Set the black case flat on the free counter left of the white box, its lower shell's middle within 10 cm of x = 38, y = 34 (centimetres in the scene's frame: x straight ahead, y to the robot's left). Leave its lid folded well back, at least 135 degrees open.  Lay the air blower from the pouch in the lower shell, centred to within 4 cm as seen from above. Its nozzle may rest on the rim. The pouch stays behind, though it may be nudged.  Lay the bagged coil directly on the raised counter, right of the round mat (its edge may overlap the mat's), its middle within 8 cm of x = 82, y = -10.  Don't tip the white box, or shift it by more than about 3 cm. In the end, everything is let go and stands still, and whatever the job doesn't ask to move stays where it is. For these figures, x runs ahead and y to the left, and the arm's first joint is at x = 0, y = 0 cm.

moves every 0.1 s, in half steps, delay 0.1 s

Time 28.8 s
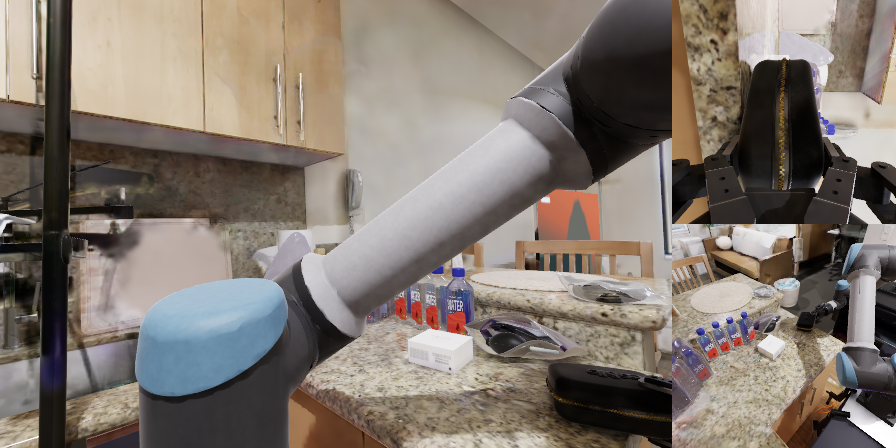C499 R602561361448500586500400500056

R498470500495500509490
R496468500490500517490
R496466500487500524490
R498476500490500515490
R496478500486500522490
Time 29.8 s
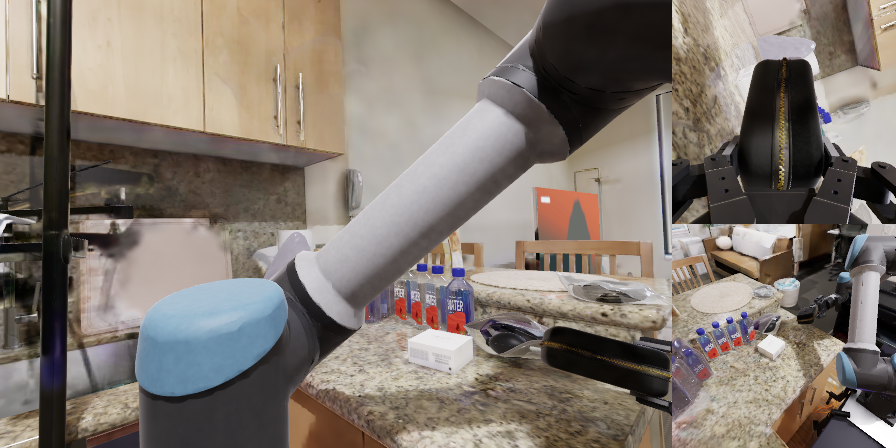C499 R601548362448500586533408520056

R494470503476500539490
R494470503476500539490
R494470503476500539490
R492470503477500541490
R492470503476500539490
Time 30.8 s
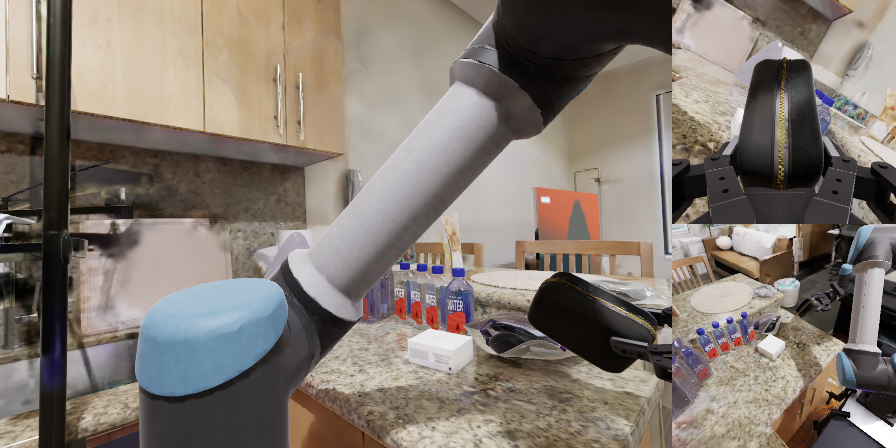C499 R598535363448501585577456547056

R492470503477500541490
R493470505477500541490
R493470505477500541490
R492470503476500539490
R496480500485500524490
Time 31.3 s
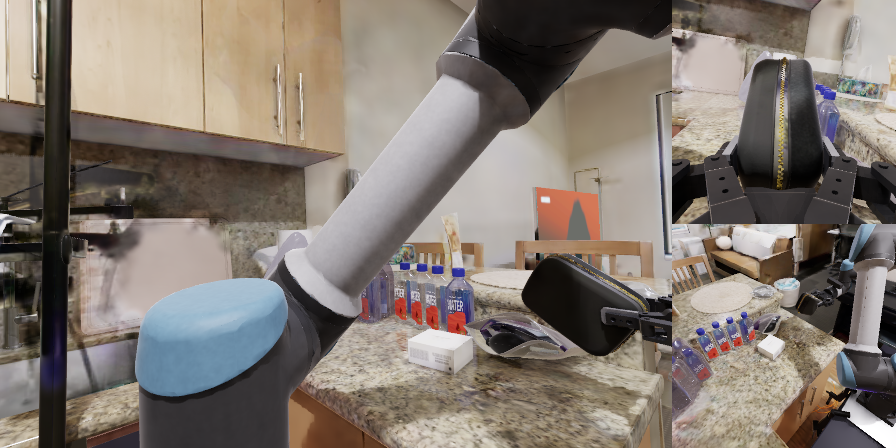C499 R596528364448500585585491552056

R498490500493500511490
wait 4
R497502508
R488506534494496499490
R474514570485490496490
R458520606479484492490
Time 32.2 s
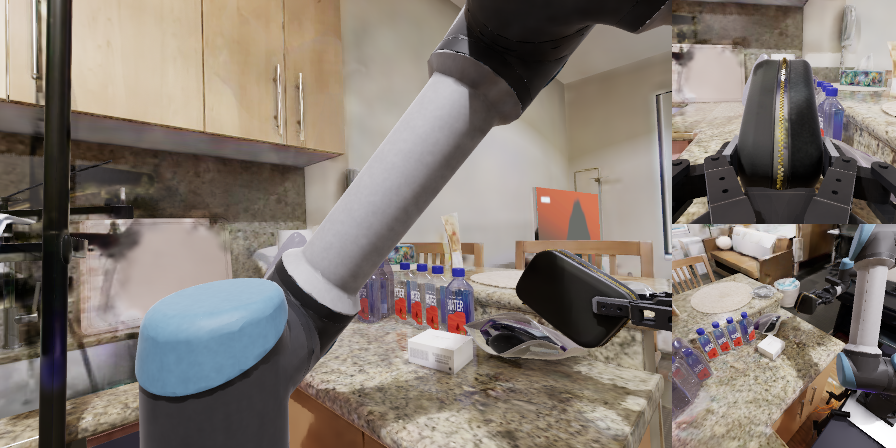C499 R594527367447502585585501553056

R441524634475480491490
R424526656471478489490
R405524670468478486490
R386522677470478483490
R370514676473480479490
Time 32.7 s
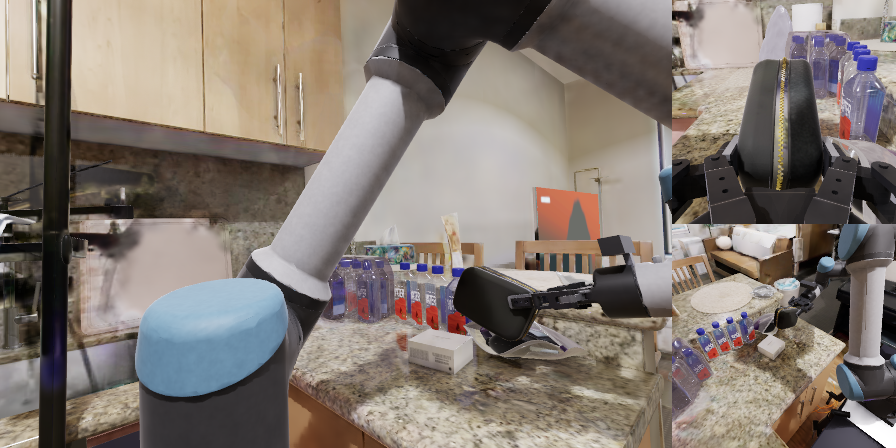C499 R578533399435525572575507565056

R355508670477480478490
R343500659481484478490
R336494644488486479490
R331488624492488481490
R337482604496488484490
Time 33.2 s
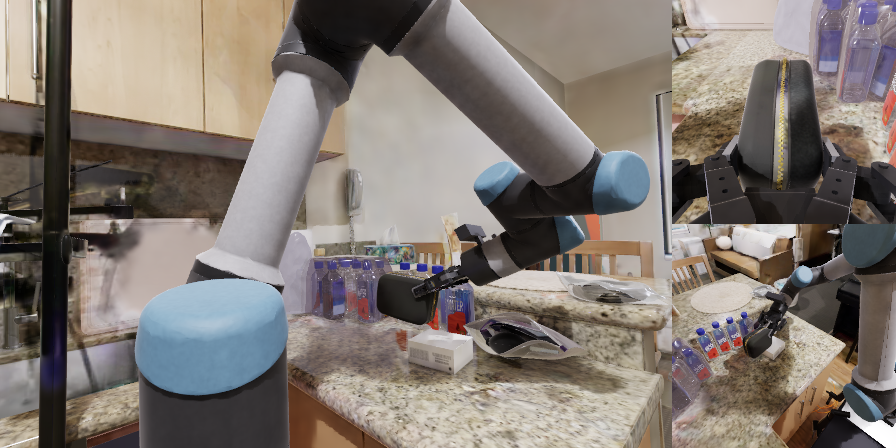C499 R544534436432546557567505574056

R351480582498490486490
R370480562501492490490
R400484540501494492490
R436490524
R473496511
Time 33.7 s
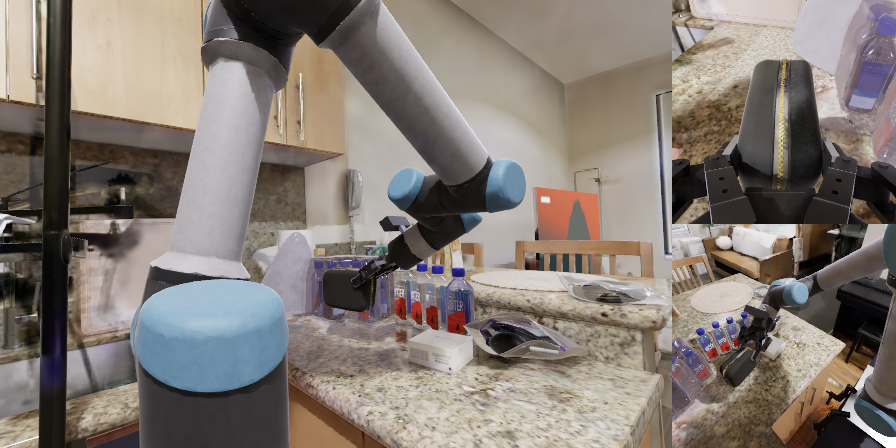C499 R515530451433553552562500579056

R494500503
R500500500
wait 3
R502528502
R504588504
R502640502
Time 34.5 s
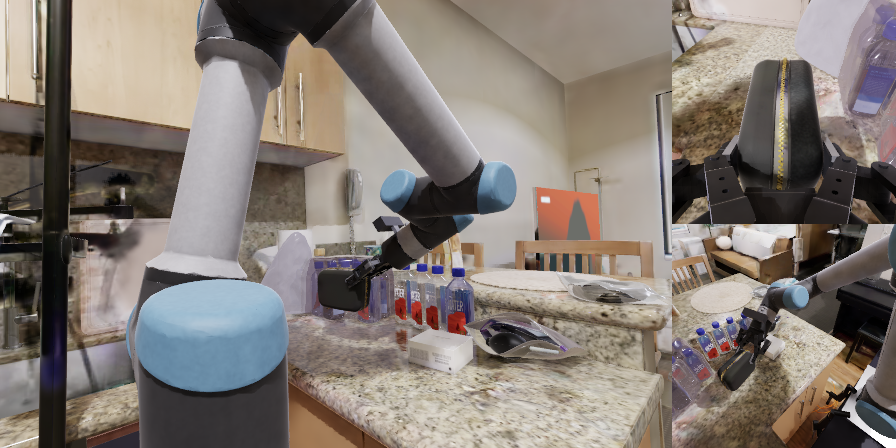C499 R513532452433553552561500579056

R498634498
R496574496
R498524498
hold
hold
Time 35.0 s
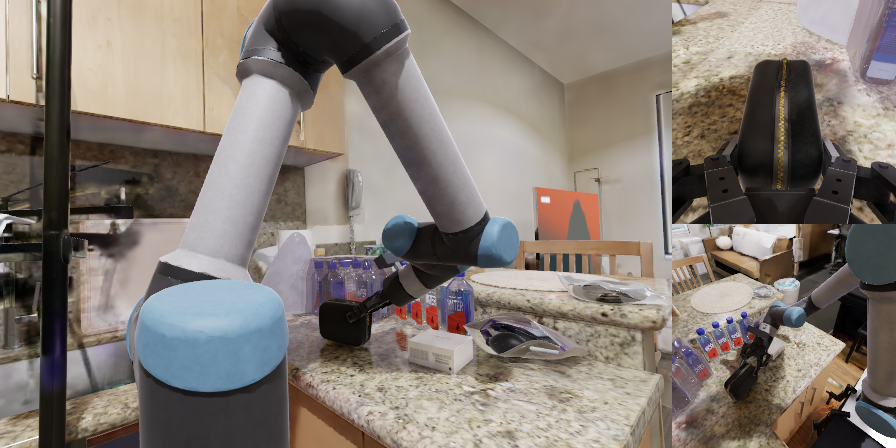C499 R513551452433553552561500579056

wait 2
R500504500
R500508500
R500508500
R500504500
R500500500500500500523
R500500500500500500523
R500500500500500500523
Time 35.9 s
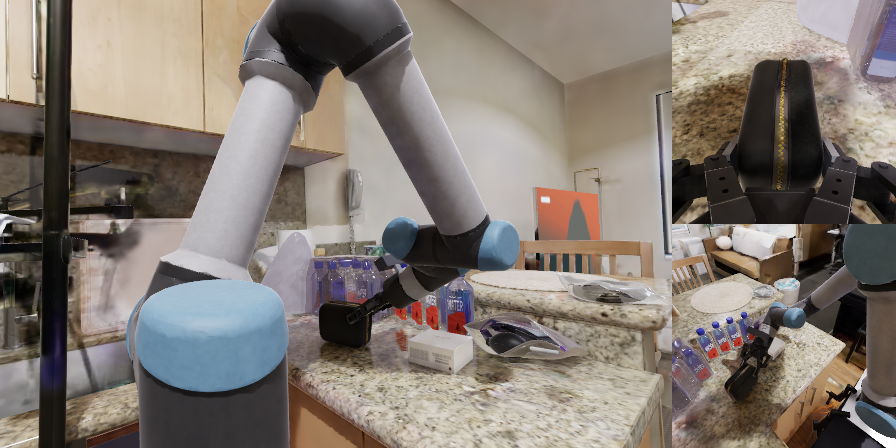C499 R513552452433553552561500579059

R500500500500500500517
R500492500507500511505
R498482500516500520500
R498476502524500529500
R500474502523500527500
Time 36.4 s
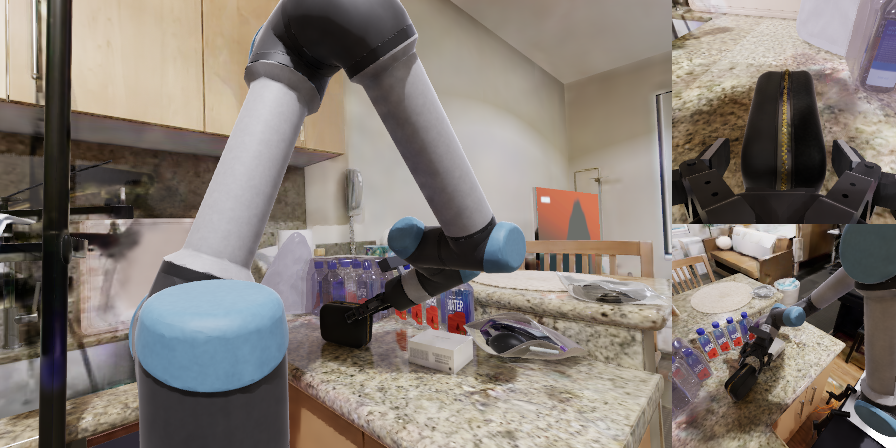C499 R512550452429544555561500579078

R502476504523500527500
R504474502523500527500
R502476504523500527500
R504474502523500527500
R502476504523500527500
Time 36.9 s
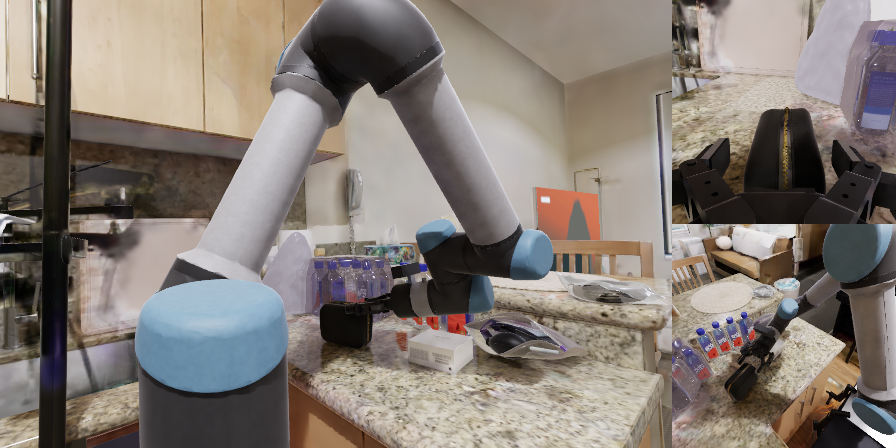C499 R512544452422516560561501579078

R504476502525500527500
R504482502516500518460
R504486502507500507460
R502494502500500500460
R502496502500500498462
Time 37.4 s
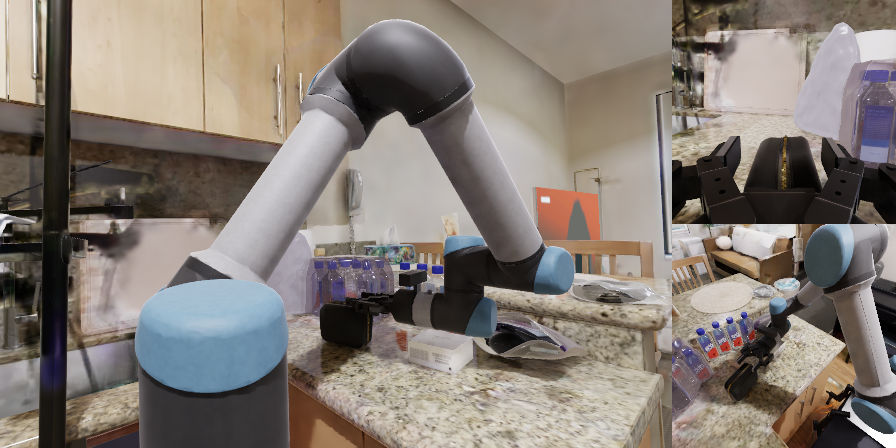C499 R512540453421497561561500579056

R502498500502500498477
R502498500502500498488
hold
hold
hold
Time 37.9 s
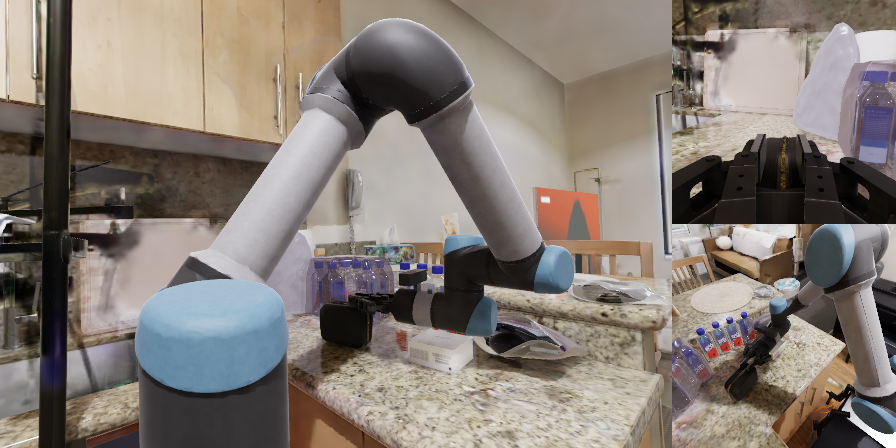C499 R512540453421497561561499579025

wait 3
R502502502
hold
R502506502
R500506500
R500508500
R500506500
R500508500
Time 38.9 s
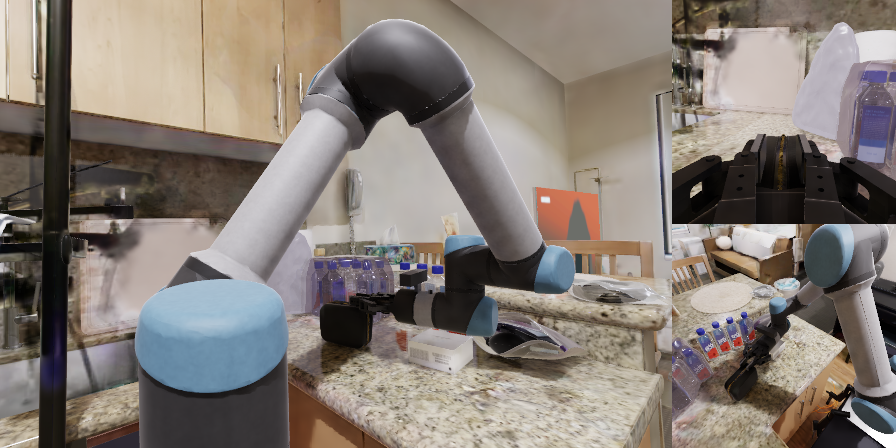C499 R512541453421498561561499579025

R500508500
R498508500
R498508500
R498508500
R498508500
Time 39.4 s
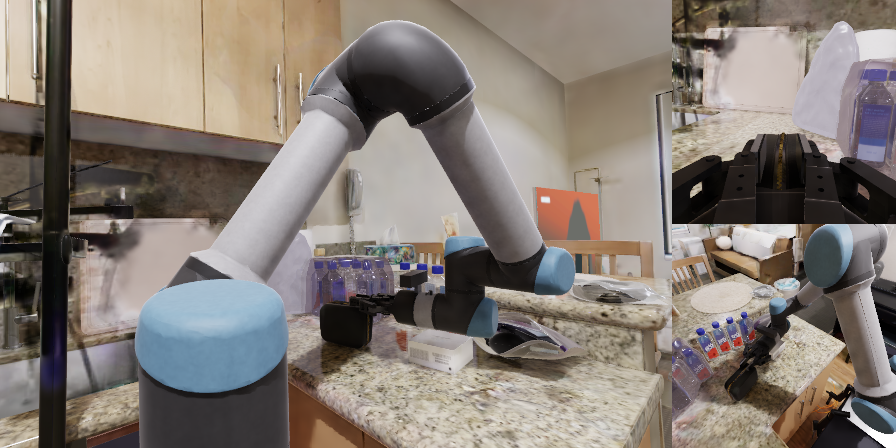C499 R512541453421498561561499579025

R498506500
R498506500
hold
hold
hold
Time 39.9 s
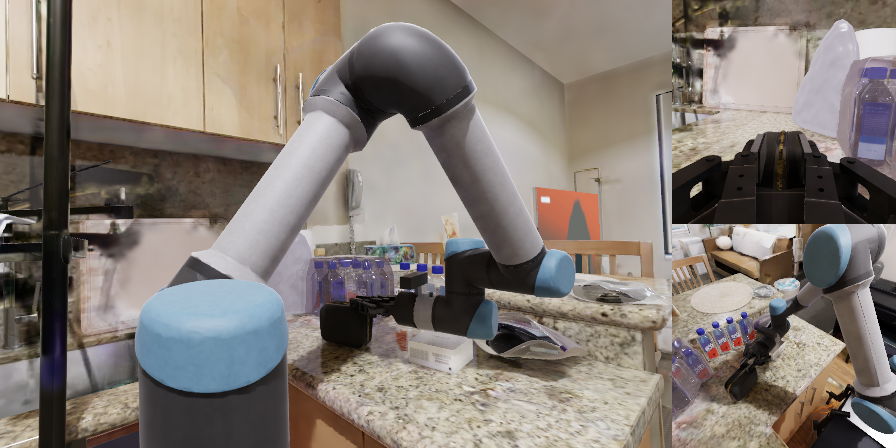C499 R512542453421498561561499579025

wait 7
R498502500498500502506
R498502500498500502506
R498502500500500500511
R498502500500500500506
R498502502500500500511
R498502502500500500506
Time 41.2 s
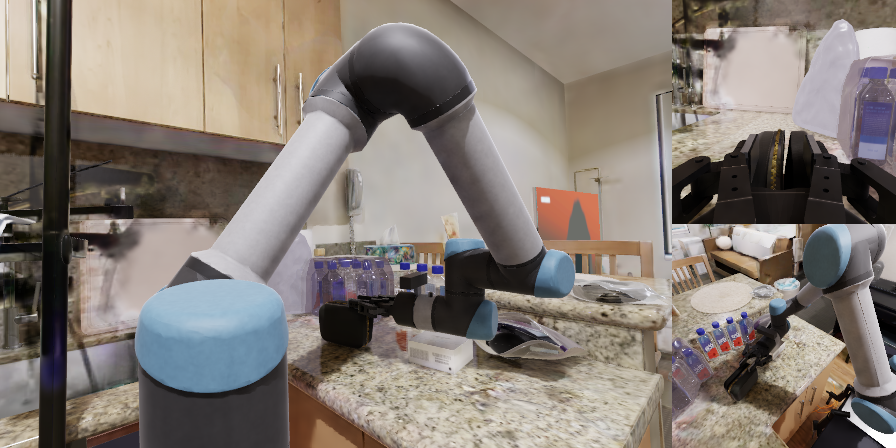C499 R512542453421497561561500579036

R498502502500500500505
hold
R498502500500500500505
R498502500500500500505
R498502500500500500505
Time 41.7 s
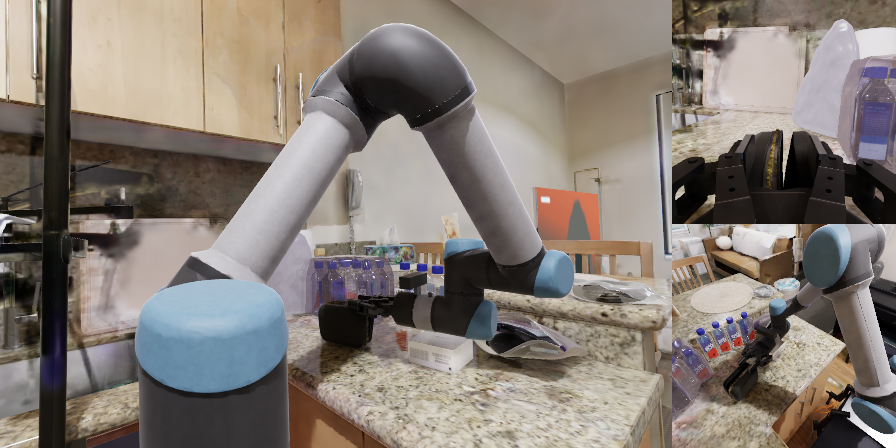C499 R512542453421497561561500579044

hold
R498502502500500500506
R498502502500500500506
R498502502500500500506
hold
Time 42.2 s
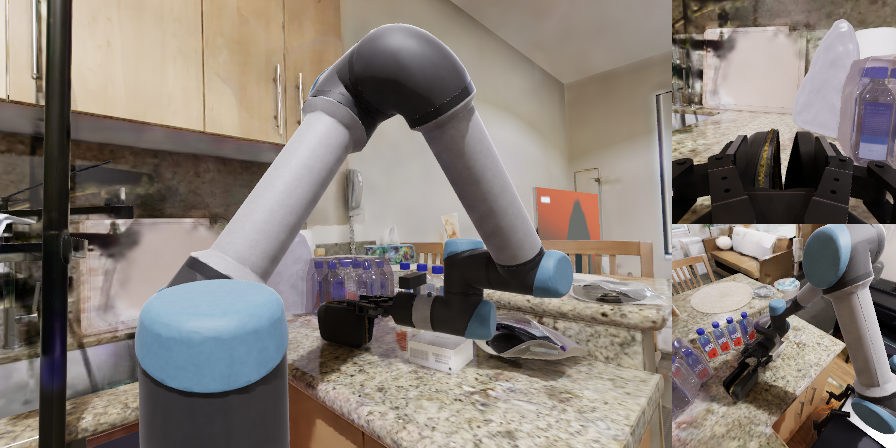C499 R512542453421497561561500579052

R498502500500500500506
R496502502500500500506
R496502502500500500505
hold
R500502500500500500505
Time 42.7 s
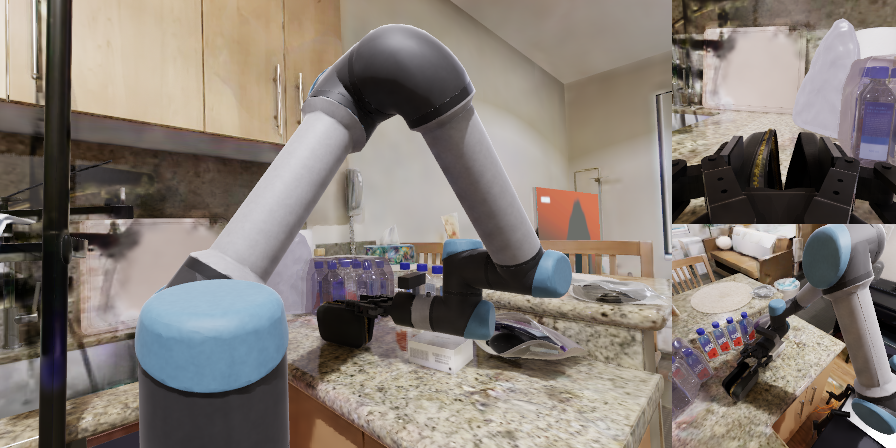C499 R511542454421497561561500579058

R498502500500500500505
R496502502500500500511
R496500502500500500506
R496494502500500500506
R498488500
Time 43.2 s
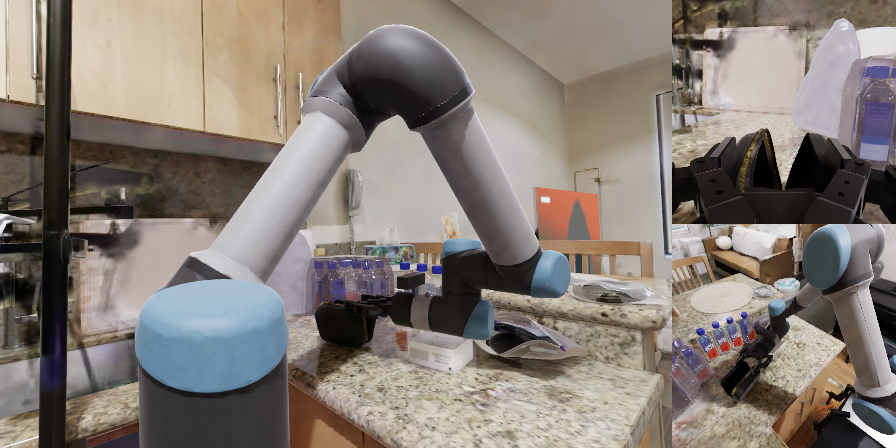C499 R511542454421497561561500579069

R498484500
R500482500
R500482500500500498480
R500482500500500498480
R500486500500500498481
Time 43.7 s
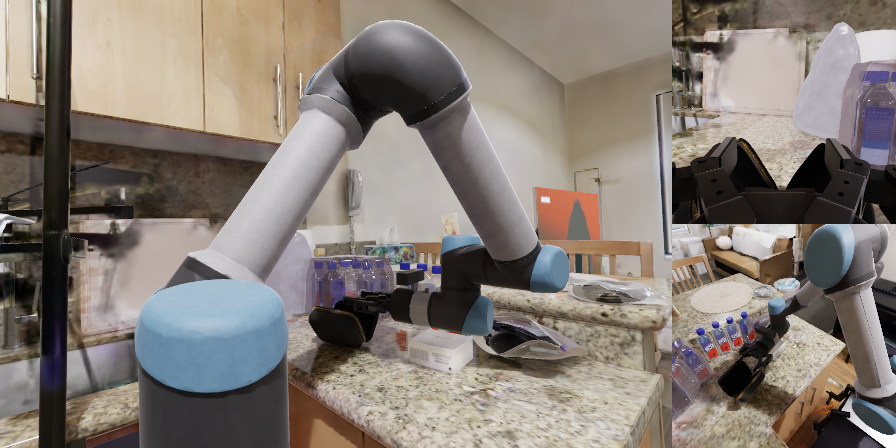C499 R511540454421497561561500579061

R500490500502500500495
R502494502
R502494502
R500496500
hold
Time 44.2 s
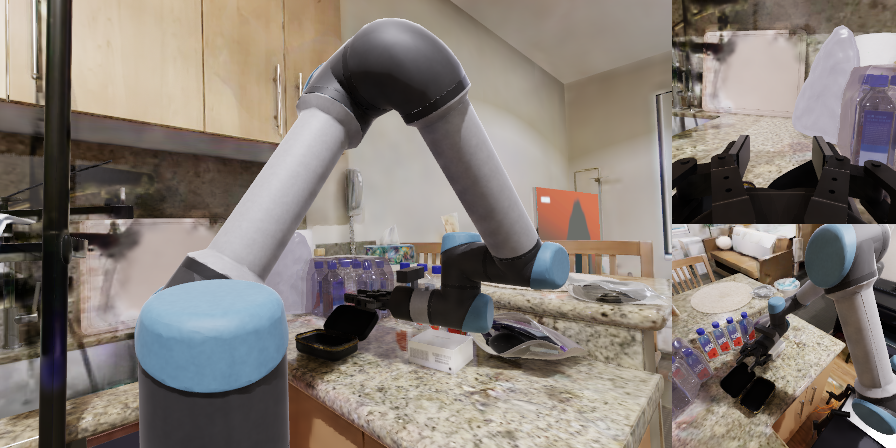C499 R511539454421497561561499579049

hold
hold
hold
R500494498500498498500
R499486490499492494500
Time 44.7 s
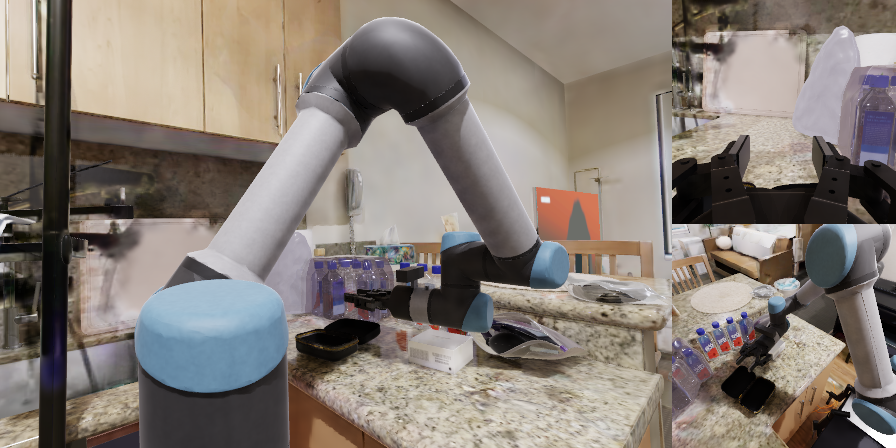C499 R511538454421497561561499579049

R497476476498484486500
R498470462495476478500
R504468451490472469500
R514470444483472460500
R525476439478476452500
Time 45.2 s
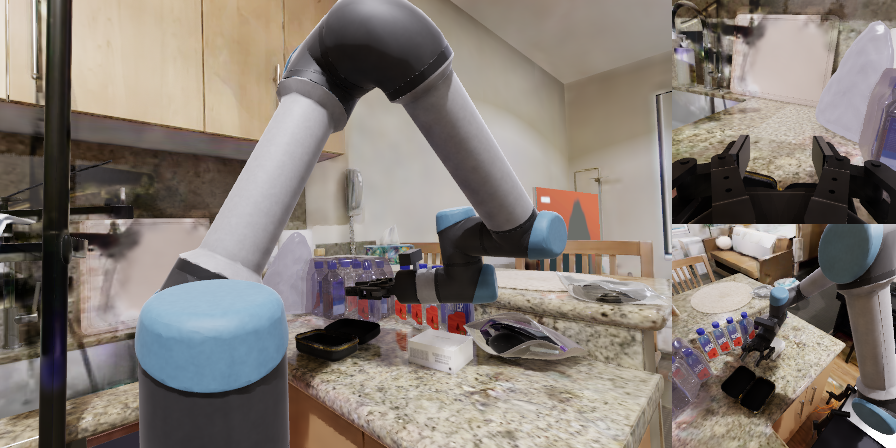C499 R511533447413512548548494588049

R541480437471482445500
R557484439469488439500
R572482443466498435500
R583478450468506435500
R585472456471514441500
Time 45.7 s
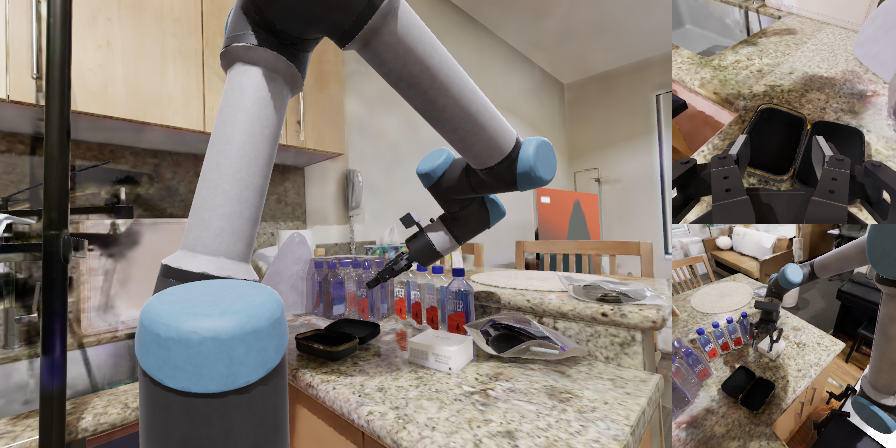C499 R522528434425559531536496593049

R578468465478518448500
R563472472483518462500
R542480481491512475500
R521492489495506491500
R507498495
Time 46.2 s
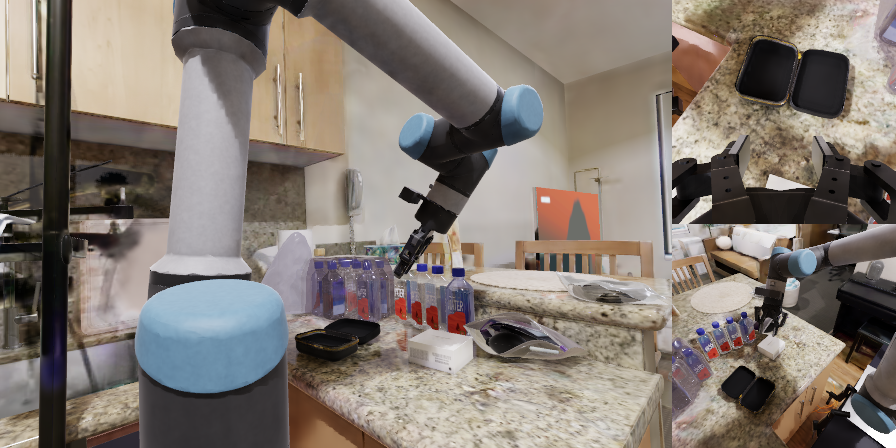C499 R536522428452583527544496590049

hold
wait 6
R502504500
R510512499500502496500
R520524500497504490500
R532536498494508485500
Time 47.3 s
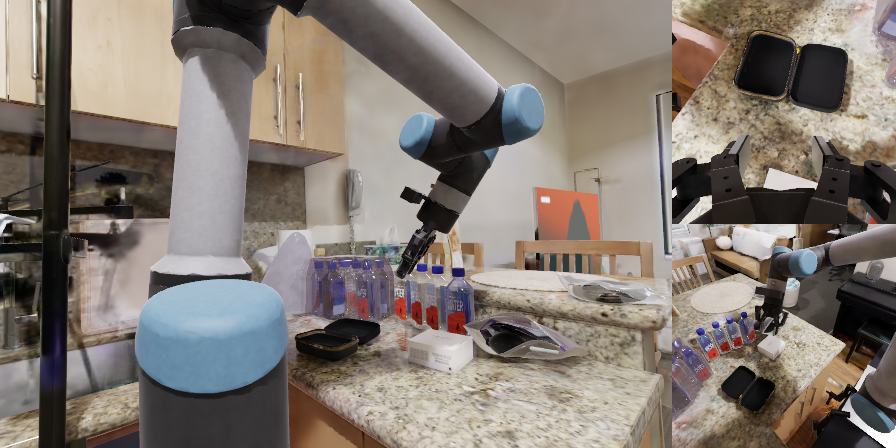C499 R538523428454585527545496589049

R542544499494510481500
R550552498493514477500
R556556499495516472500
R562556497495520470500
R564554497494522468500
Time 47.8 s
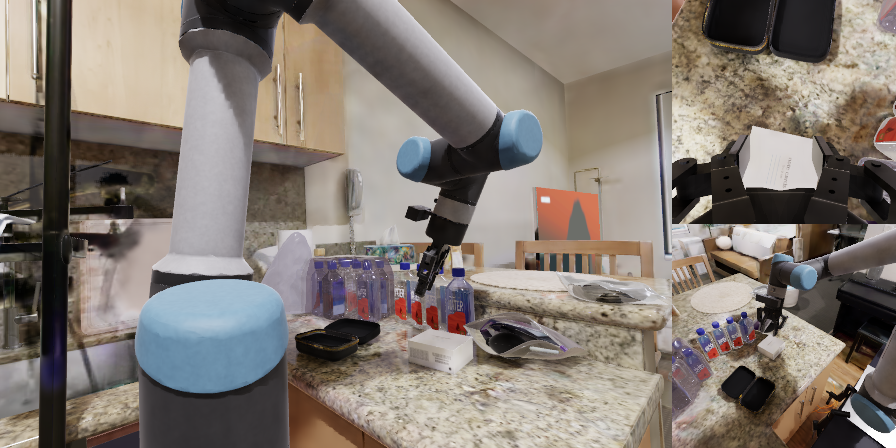C499 R549534427473592527553491584049

R566550494496526466500
R566544492498528466500
R565538490500530466500
R563530489502530466500
R559522487504530465500
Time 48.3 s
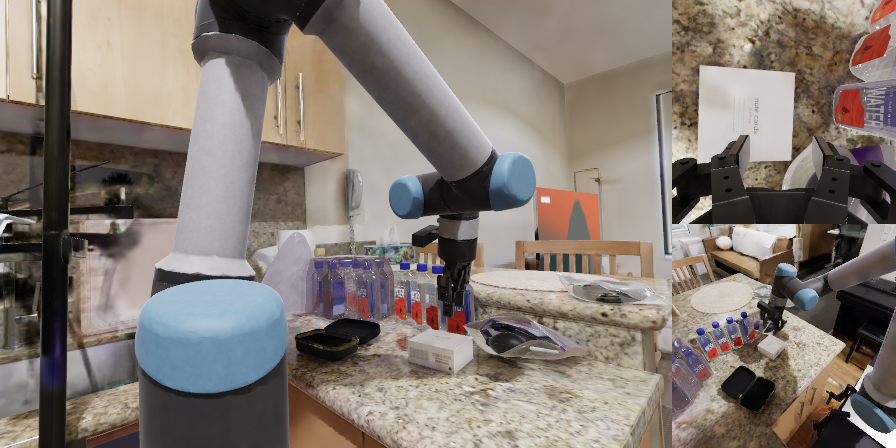C499 R564544425504596528566477571049

R551514486506530467500
R545506485507530471500
R536502484507528473500
R530496484509524475500
R522496485510520479500
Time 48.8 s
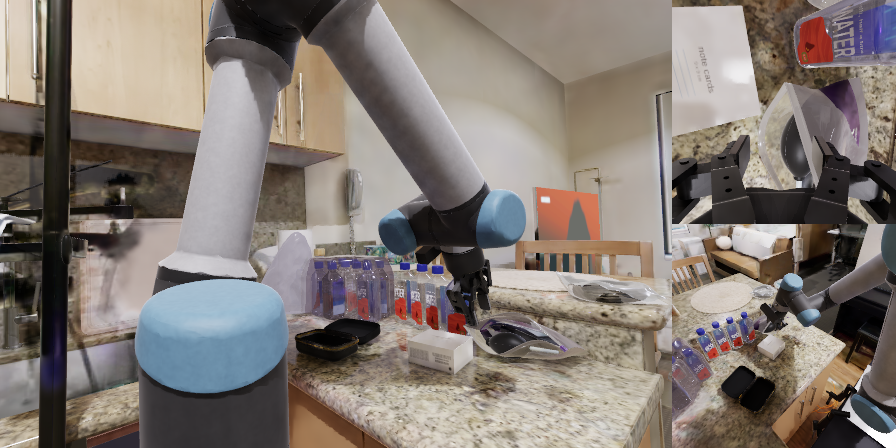C499 R576545422534590528572456553049

R517494488508518483500
R511496491505514487500
R505496493503508492500
hold
hold
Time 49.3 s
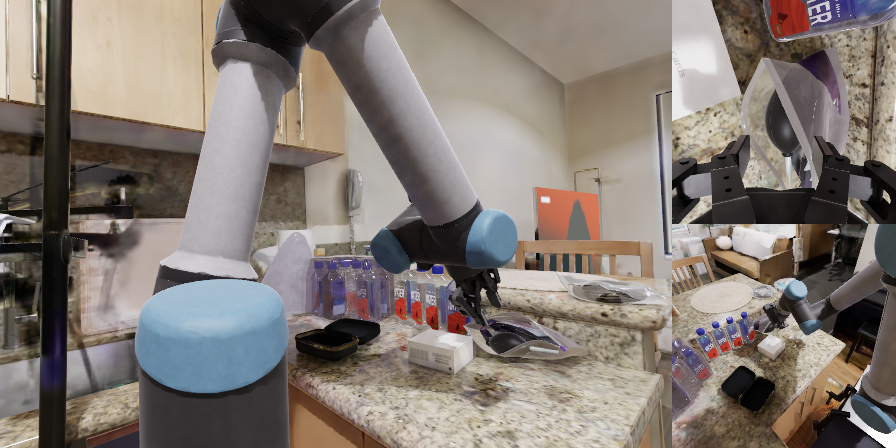C499 R579544419547584527572445543049

hold
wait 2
R516522512
R544568529500504500500
R555590536
R535562524
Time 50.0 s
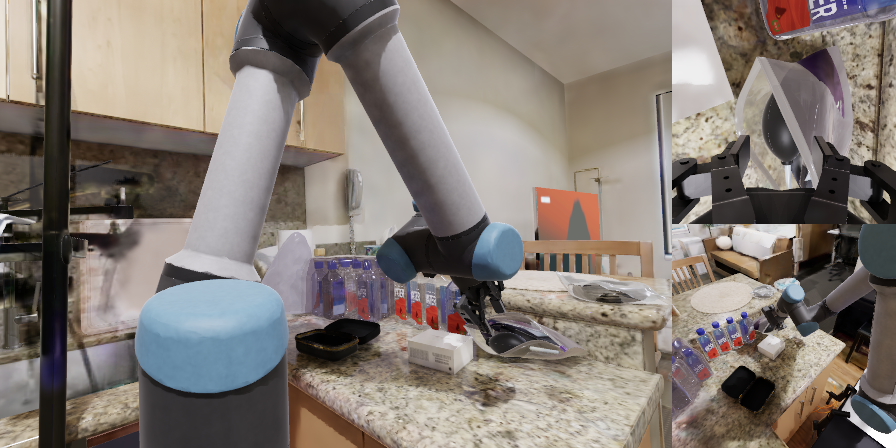C499 R583551422548584527573445542049

R511518509
hold
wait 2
R508506503
R519524510
R523532511
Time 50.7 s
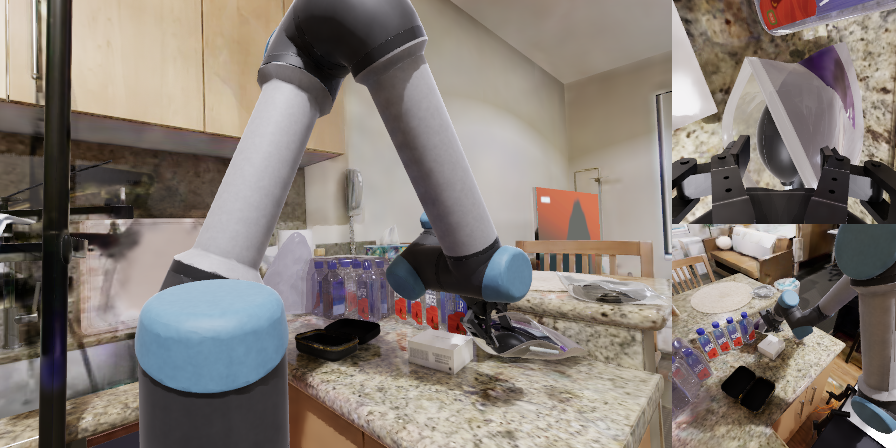C499 R587557424548584527573445541049

R515524508
R506508501
hold
hold
hold
R502502500500500500460
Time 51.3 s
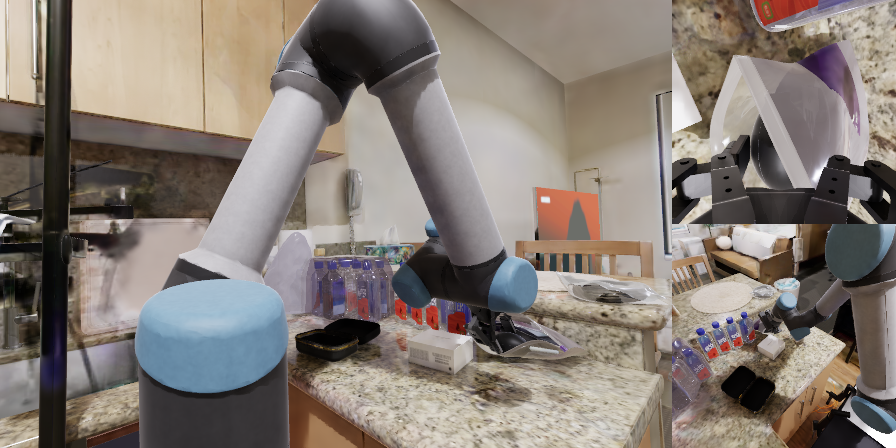C499 R589560425548584527573445541049

R502502500500500500460
R502502500500500500460
R500502500500500502462
R500500500500500500461
R500500500500500500461
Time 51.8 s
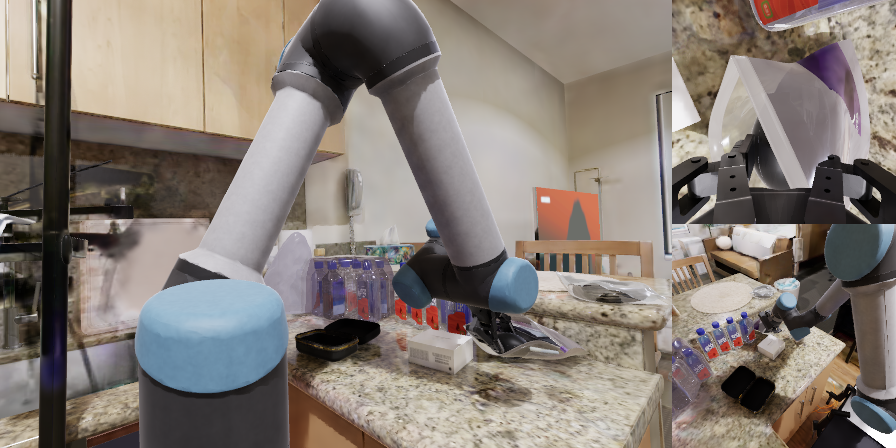C499 R589560425548584527573445541039

hold
hold
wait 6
R494492497
R489484493
R485474492
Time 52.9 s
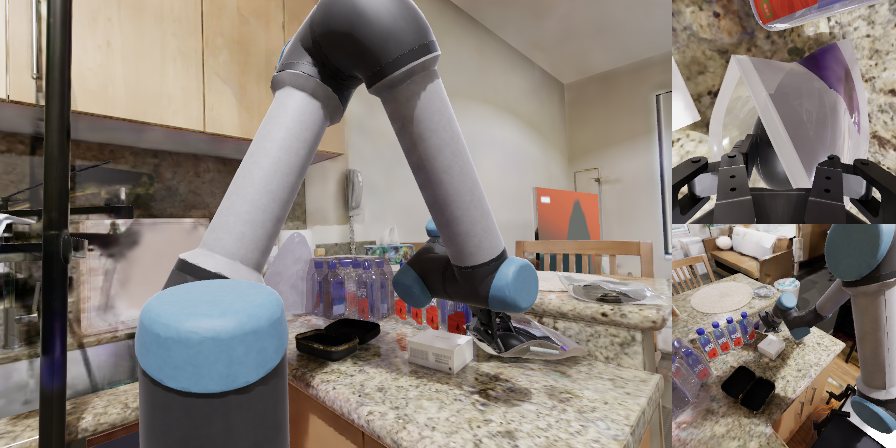C499 R589560425548584527573445541039

R487470493
R489470493
R491468495
R491466495
R493462495
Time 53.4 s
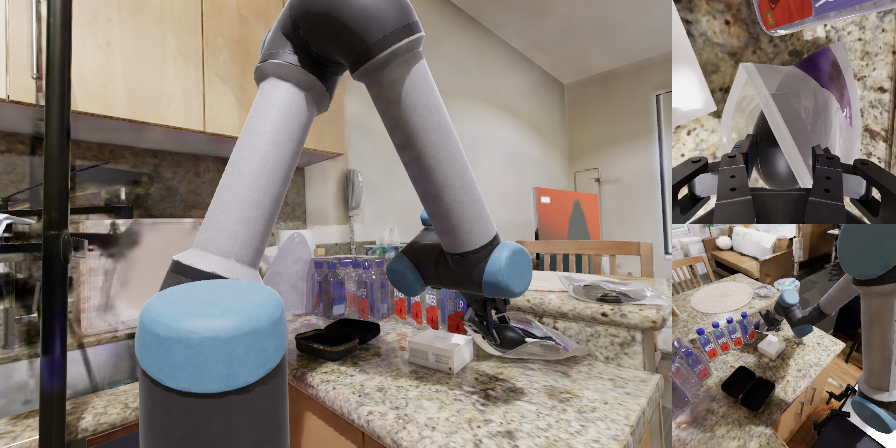C499 R586554424547584527573446541039

R491462495
R496472496
R496472496
R494470497
R491462495
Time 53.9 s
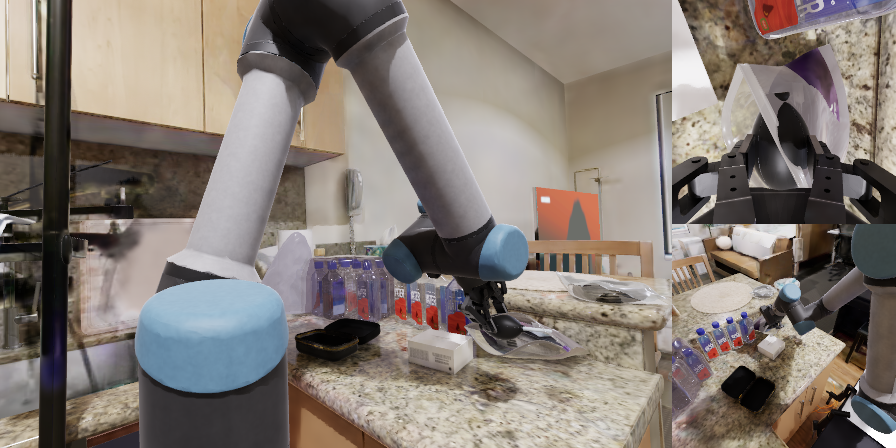C499 R584548423547584527573446541039

R491462495
R496472496
R496472496
R494470497
R491462495
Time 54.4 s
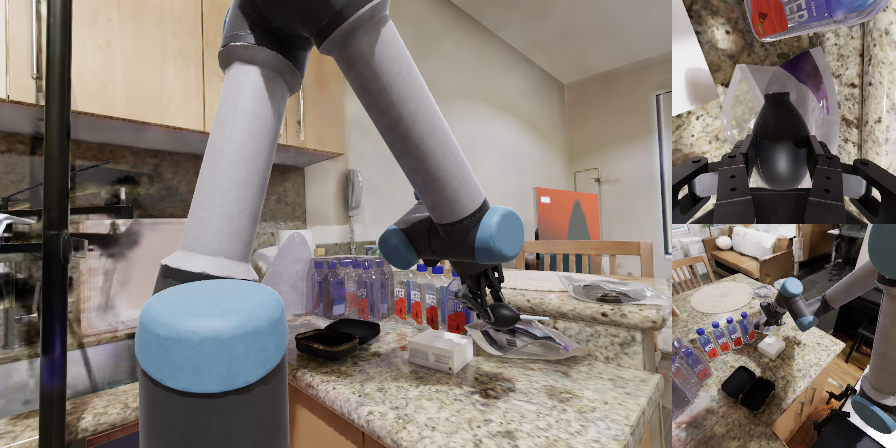C499 R583542422547584527573446541038

R491462495
R496472496
R498482498
R502492500
R502492500
